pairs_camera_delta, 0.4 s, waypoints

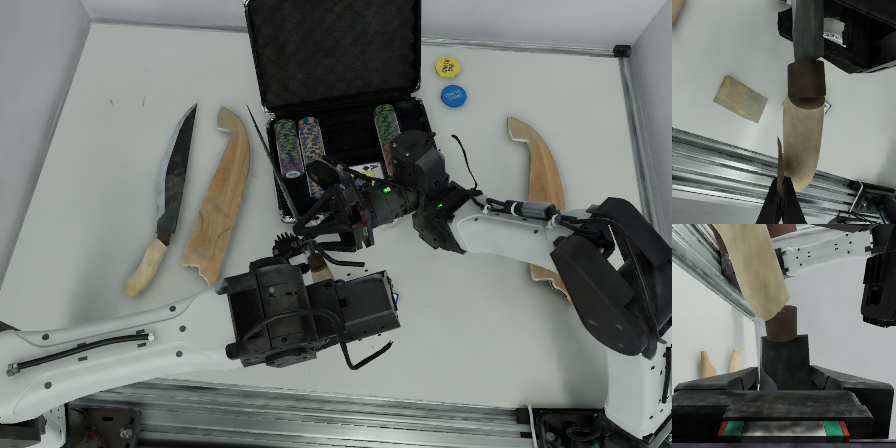R -42 16 729, -92 39 -8, -13 -49 -86, 41. L -17 123 668, 12 14 98, 92 -39 -5, 4. Camera 851, 0 -38 -92

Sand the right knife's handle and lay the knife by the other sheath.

R: position x=+0 y=+0 z=+2 rotation rx=+0.1 ry=+0.3 rz=+0.4 grip=-14 | L: position x=+4 y=-14 z=-1 rotation rx=+4.4 ry=+0.8 rz=-1.4 grip=-4
